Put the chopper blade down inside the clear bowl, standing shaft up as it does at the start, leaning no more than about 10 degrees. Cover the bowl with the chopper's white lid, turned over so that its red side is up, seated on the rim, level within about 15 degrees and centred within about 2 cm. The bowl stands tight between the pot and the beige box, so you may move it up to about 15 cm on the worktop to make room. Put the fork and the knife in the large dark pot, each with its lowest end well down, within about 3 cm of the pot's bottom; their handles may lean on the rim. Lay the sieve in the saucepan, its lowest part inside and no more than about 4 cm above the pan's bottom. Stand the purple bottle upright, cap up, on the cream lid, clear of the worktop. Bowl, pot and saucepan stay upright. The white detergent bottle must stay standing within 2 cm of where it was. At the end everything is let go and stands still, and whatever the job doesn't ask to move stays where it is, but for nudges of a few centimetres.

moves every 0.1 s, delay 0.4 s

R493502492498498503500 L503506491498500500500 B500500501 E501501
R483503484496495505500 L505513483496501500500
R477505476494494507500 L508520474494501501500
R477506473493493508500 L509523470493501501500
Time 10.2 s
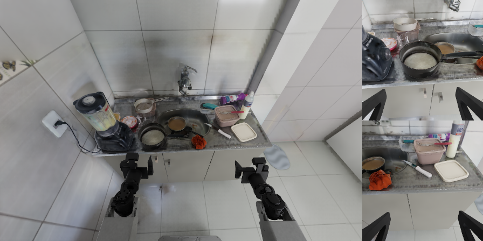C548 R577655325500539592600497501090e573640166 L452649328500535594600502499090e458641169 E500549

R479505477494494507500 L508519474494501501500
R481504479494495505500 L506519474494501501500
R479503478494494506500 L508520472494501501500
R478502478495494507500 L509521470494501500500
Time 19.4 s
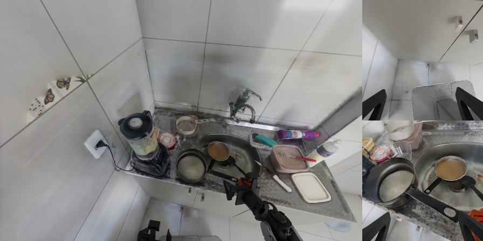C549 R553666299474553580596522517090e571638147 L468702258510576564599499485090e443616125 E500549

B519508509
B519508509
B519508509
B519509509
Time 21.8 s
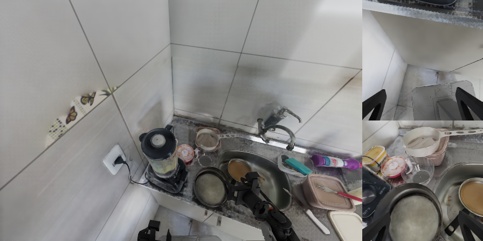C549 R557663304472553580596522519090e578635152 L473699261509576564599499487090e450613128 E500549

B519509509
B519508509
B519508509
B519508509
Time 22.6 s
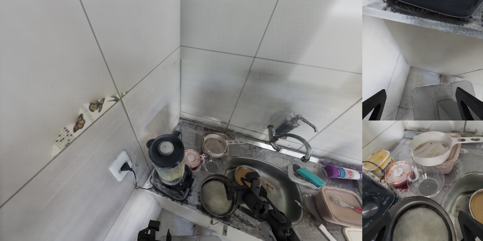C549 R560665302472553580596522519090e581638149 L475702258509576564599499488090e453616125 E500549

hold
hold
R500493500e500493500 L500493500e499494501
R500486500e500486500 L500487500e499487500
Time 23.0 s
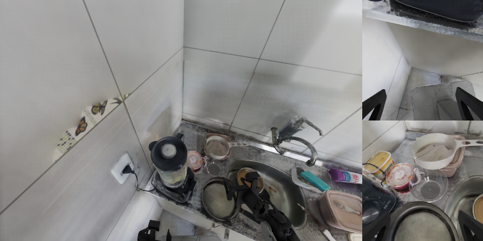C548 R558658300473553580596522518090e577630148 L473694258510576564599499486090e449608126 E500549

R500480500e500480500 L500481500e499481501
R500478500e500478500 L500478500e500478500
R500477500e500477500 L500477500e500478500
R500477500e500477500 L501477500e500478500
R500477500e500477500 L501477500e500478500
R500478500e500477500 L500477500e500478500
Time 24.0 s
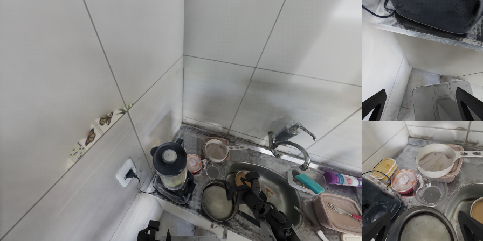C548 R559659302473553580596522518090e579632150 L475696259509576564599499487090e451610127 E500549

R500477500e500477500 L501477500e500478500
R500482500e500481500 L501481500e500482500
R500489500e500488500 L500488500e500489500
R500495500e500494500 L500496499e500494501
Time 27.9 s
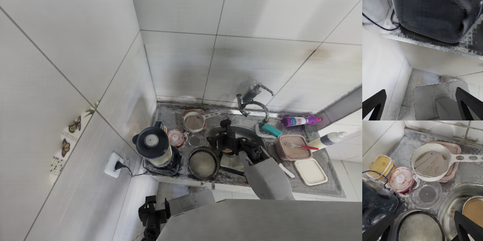C561 R542664324454568557587523543079e604640191 L471696248492576564599499513090e483609114 E485561

R517520556488484483500e600446649
R521521558490480479500e598432654
R526523559493476476500e592422655
R532522559496473474500e585413651
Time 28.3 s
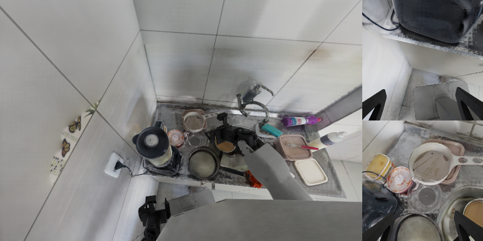C561 R541666329453572551586524546079e617640207 L471696248492576564599499513090e483609114 E485561

R538521559499471473500e577407645
R543520559502469472500e568403637
R545517553502475475500e559408618
R548517553504473475500e551408610
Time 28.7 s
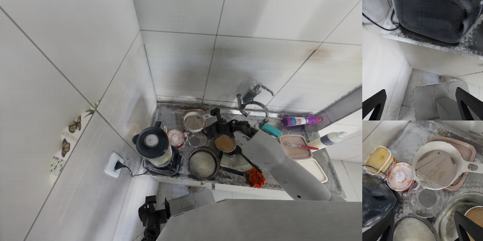C561 R536669336451578540579520558079e631634230 L471696248492576564599499513090e483609114 E485561

R550516552505471474500e543410603
R551516553507469474500e535413597
R550516554508467473500e527416591
R550515554509465473500e520420586
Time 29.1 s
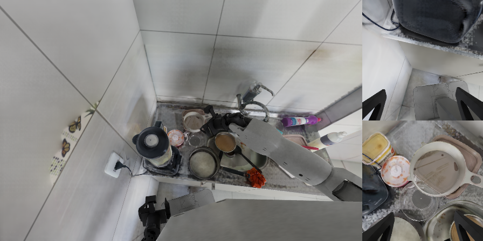C561 R535673341453582532570512571079e640625250 L471696248492576564599499513090e483609114 E485561

R549515554510463472500e514424581
R548515554510461472500e509429577
R547515554511459472500e504433572
R546515554511458471500e499438568
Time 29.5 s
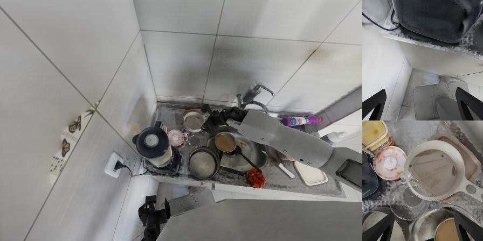C561 R536675345456585527559504581079e644616263 L471696248492576564599499513090e483609114 E485561

R545514554511457471500e495442565
R544514553511456470500e491447561
R542513552511455471500e488452557
R540512552511455471500e485456553
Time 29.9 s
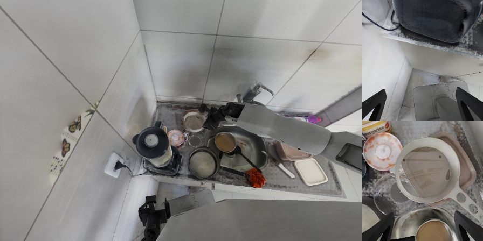C561 R537678350460588524542494590079e645608275 L471696248492576564599499513090e483609114 E485561

R536511549510457472500e483461549
R533509546510460473500e482467543
R528505541509466477500e484473536
R521502535507471481500e485479529
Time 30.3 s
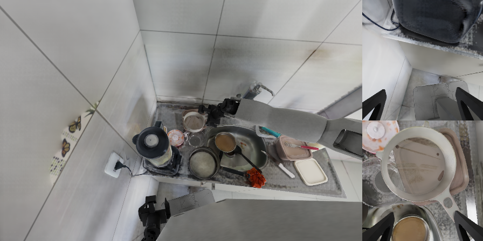C561 R540682357466592521518484597079e643601284 L471696248492576564599499513090e483609114 E485561

R513499529506478486500e486484522
R505495522504486492500
R499496513503491495500
R498499508502491496500
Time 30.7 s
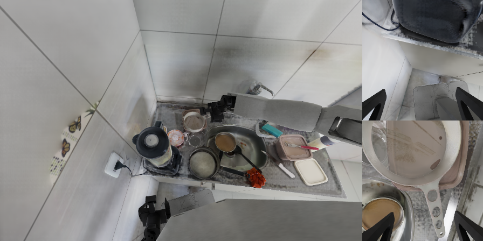C560 R548687365478596519483477596079e640595293 L471696248492576564599499513090e483609114 E485561

R498501503501494498500
hold
hold
hold
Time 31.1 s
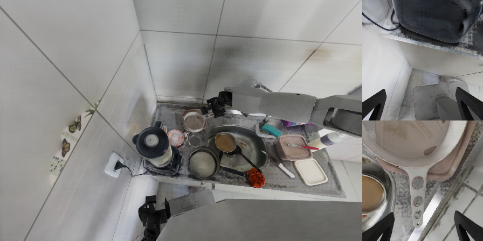C560 R551686373486597521461475589079e637591299 L471696248492576564599499513090e483609114 E485561

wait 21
R500509501498501499500
R499519501497502498500
R498516499497502499500
R496516495497501499500
R497516496497501499500
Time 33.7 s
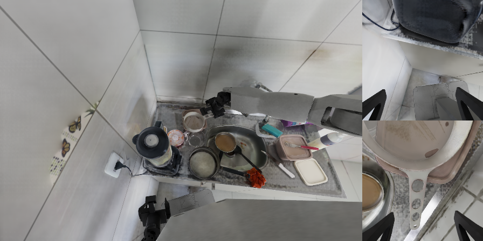C560 R550687373487597521458475587079e635591300 L471696248492576564599499513090e483609114 E485561

R499516499
R498509497
R498508497498501500500
R499507499
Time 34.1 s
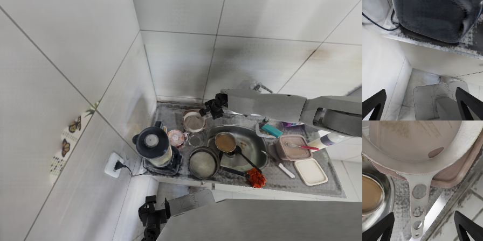C560 R550694374489598519459478589079e632594301 L471696248492576564599499513090e483609114 E485561

R498508499498501500500
R497508497
R498508498498501500500
R498507498
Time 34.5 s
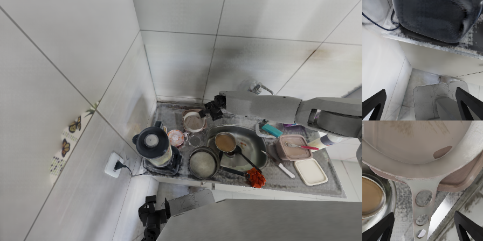C560 R550698374491598517460481590079e629596301 L471696248492576564599499513090e483609114 E485561

R498506498498500499500
R498503498499500500460
R498500499499500500460
R499499499499500500460
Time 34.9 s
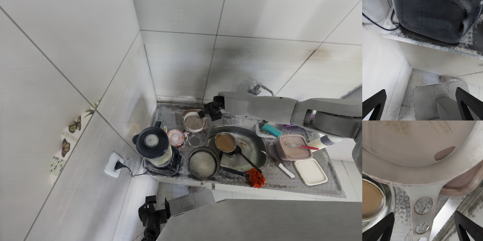C560 R550701374491598516461482590079e628597301 L471696248492576564599499513090e483609114 E485561

R499498499500500500460
R499499499500501500460
R499499499500501500460
hold
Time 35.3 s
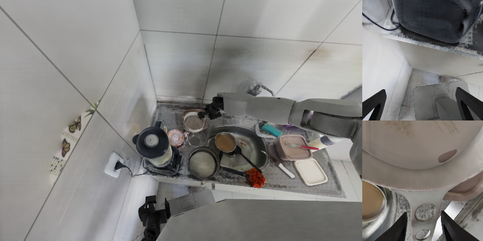C560 R550703373492599514460484590044e626598302 L471696248492576564599499513090e483609114 E485561

hold
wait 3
R501485499
R502471498500501501490
R510472488499508502490
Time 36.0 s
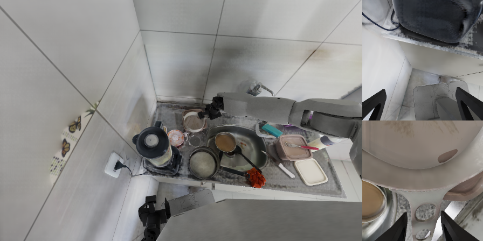C560 R550703373492599514461484591044e627598302 L471696248492576564599499513090e483609114 E485561

R521479485500516501490
R529494474499519501490
R530504465497519501490
R520508471496511500490
R518505475498511500490
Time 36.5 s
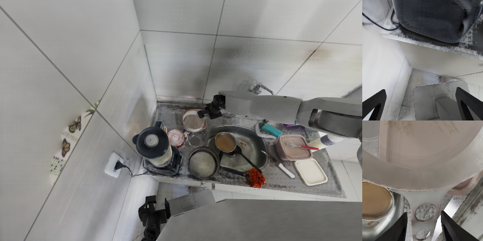C560 R551693370491598515472483594044e633595299 L471696248492576564599499513090e483609114 E485561

R518499477499516502490
R511497482499510502490
R522504478498511500490
R525504473498517500490
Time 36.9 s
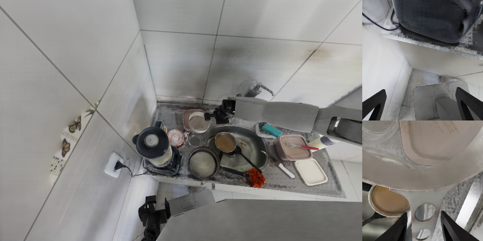C560 R560696359494599513491487599044e641595292 L471696248492576564599499513090e483609114 E485561

R515503475498511501490
R519505474498511500490
R522502475499516501490
R515500479498511501490
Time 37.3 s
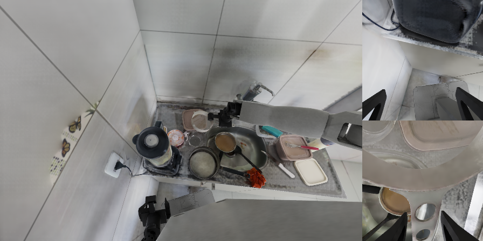C560 R565694353493599514511486599044e647595286 L471696248492576564599499513090e483609114 E485561

R521506471497513500490
R524506469497517500490
R517500480498511500490
R520501485499511498490
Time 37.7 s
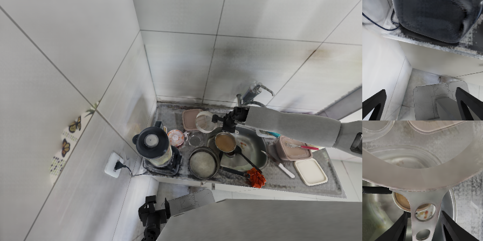C560 R570694346493599515528488595044e652596278 L471696248492576564599499513090e483609114 E485561

R520503487500516498490
R512502488499511500490
R516511480497510498490
R521517479497515495490
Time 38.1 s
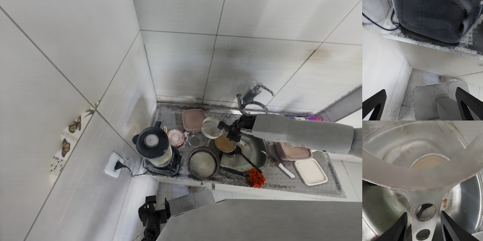C560 R578698334497599511546492588044e658592273 L471696248492576564599499513090e483609114 E485561

R515513482497511496490
R514516485497509496490
R518521485496513493490e496505501
R513517489497510494490e495502505
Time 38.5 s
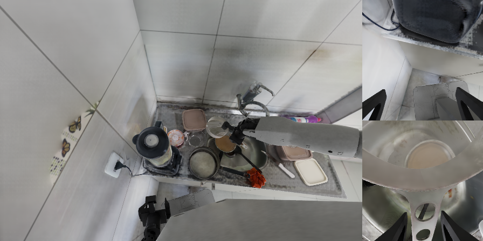C560 R584700330501599510562491578044e660591271 L471696248492576564599499513090e483609114 E485561

R510518489496509495490
R512518495498512494490
R511517497498510494490
R511523487496509495490e490507508
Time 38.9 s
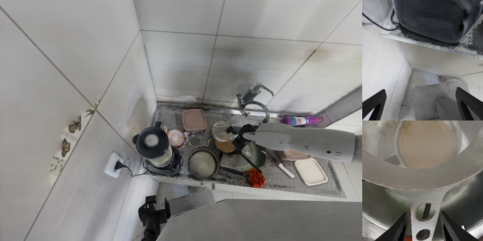C560 R592709322511599503573489567044e659593270 L471696248492576564599499513090e483609114 E485561

R512528484495510494490e488507510
R507527496496506495490
R500523510499502497490
R496512510
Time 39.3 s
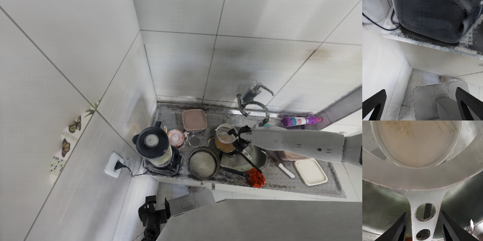C560 R597717317520598495582486556044e655598271 L471696248492576564599499513090e483609114 E485561

R497511503e491499513
R497513502e491497515
R500507509
R498503516
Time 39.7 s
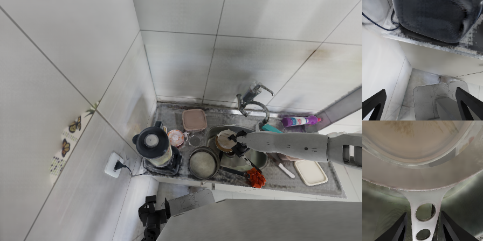C560 R599727316525596490584484552044e651602274 L471696248492576564599499513090e483609114 E485561

R494504514
R495505506e493497511
R497505503e494496511
R498503506
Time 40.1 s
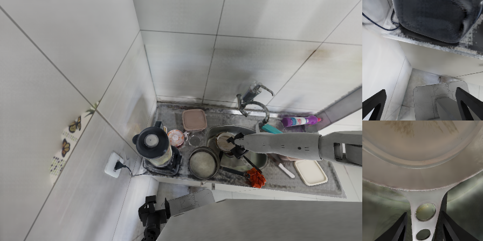C560 R599732315525596489584484552044e648603277 L471696248492576564599499513090e483609114 E485561

R496502511502501502490
R498504506
R500506502502500500490
R500507501
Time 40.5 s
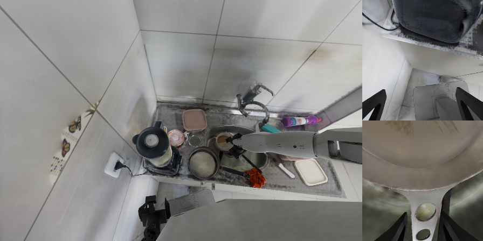C560 R598735315526596489583484553044e645603280 L471696248492576564599499513090e483609114 E485561

R499505501
hold
hold
hold
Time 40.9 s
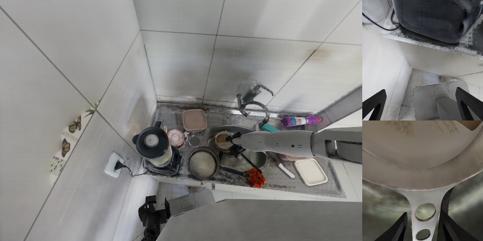C560 R598737317524596490584484552044e644604280 L471696248492576564599499513090e483609114 E485561

R500499502
hold
hold
hold
hold
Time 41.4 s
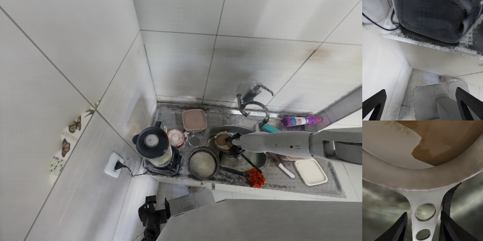C560 R598738317525596491584484552044e644605280 L471696248492576564599499513090e483609114 E485561

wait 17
R500498499500500501515
R500498500500500501515
R500498499500500500514
hold
hold
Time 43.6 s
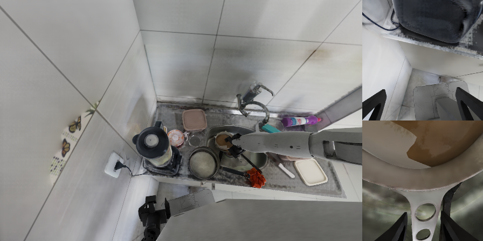C560 R598738317524597491584484552044e644605280 L471696248492576564599499513090e483609114 E485561

hold
hold
R497482501
R496465502
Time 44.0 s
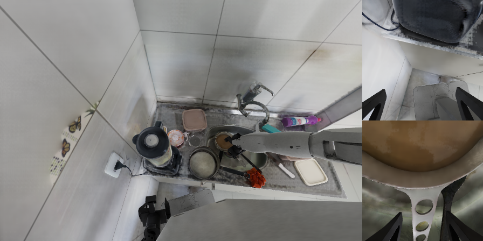C560 R598738317524597491584484552058e644604280 L471696248492576564599499513090e483609114 E485561

R489452506503502504475
R486447512506504507475
R481454511509506510487
R477464510511506512500
R474470509511507513500
R473473507510507514500
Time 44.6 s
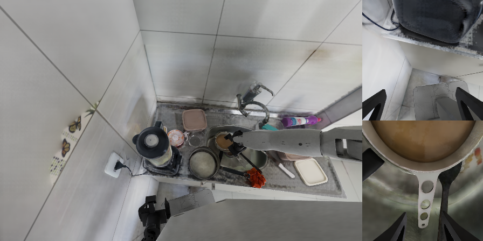C560 R593725318520598493585486550038e649599279 L471696248492576564599499513090e483609114 E485561

R472478506510506513500
R472482508510506512500
R480489505506504508500
R478492507506504508500
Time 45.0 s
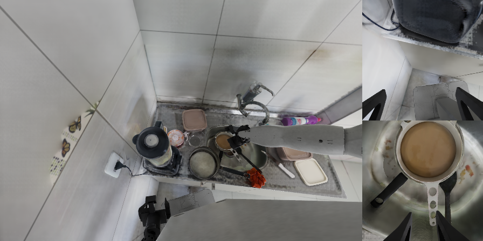C560 R583710325503600508591494540032e656591277 L471696248492576564599499513090e483609114 E485561

R471492510508505510500
R474494509507504508500
R470497507506503508500
R466499510507504509500
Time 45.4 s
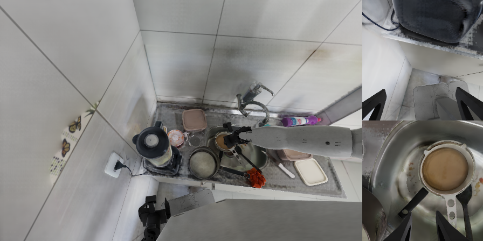C560 R572704328488597520594504533032e658590275 L471696248492576564599499513090e483609114 E485561

R464500511507504510500
R464501511507504510500
R468501510506504508500
R473501508505504507500
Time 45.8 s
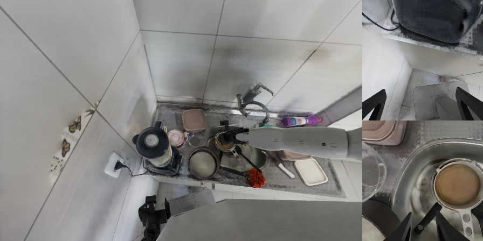C560 R562702332479592532595512527032e656593276 L471696248492576564599499513090e483609114 E485561

R477501507505503506500
R487501503503501503500
R490501502502501502500e495509496
R490500504502501503500e495509496
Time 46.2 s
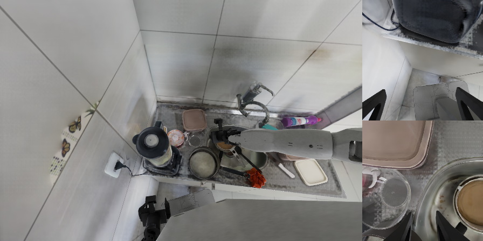C560 R548702337470586542595522523032e651599277 L471696248492576564599499513090e483609114 E485561

R490502502502502503500
R492503499
R491502499501501502500
R492500502
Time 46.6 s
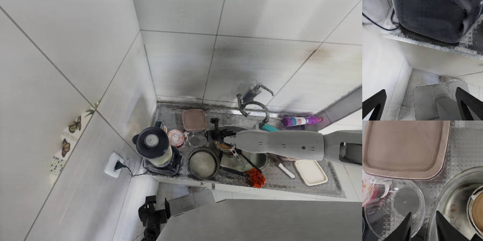C560 R542701340466581547594526522032e647604277 L471696248492576564599499513090e483609114 E485561

R494501502502501502500
R493500502
R496501500
R498500500
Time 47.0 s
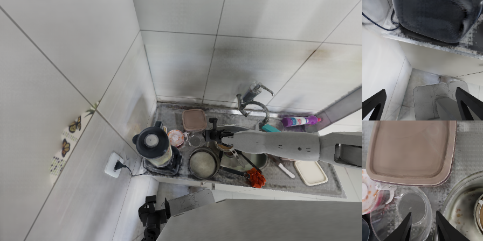C560 R539702341465579549593529521032e645606277 L471696248492576564599499513090e483609114 E485561

hold
hold
hold
R501507500500500500506
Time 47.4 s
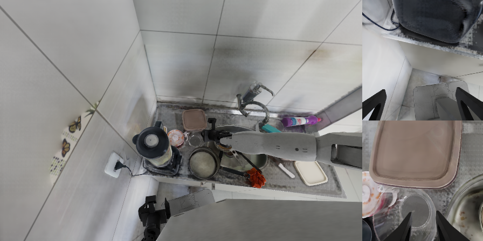C560 R537702342463578551593530521032e644607277 L471696248492576564599499513090e483609114 E485561

R501514499500500500506
R501516498
R500511497
R500509497
R500507499
R499507499
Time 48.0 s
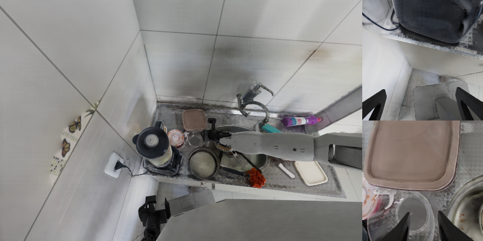C560 R538705343464578551593530520037e643608277 L471696248492576564599499513090e483609114 E485561

R499507498
R499508498
R500508498
R500504499
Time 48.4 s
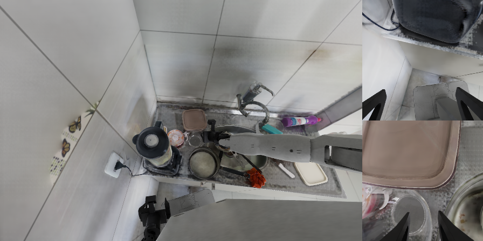C560 R538709343464578551593530520037e642610276 L471696248492576564599499513090e483609114 E485561

R499501498500500500495
R499499499500500501495
R499499499500500501490
R500500499500500500490
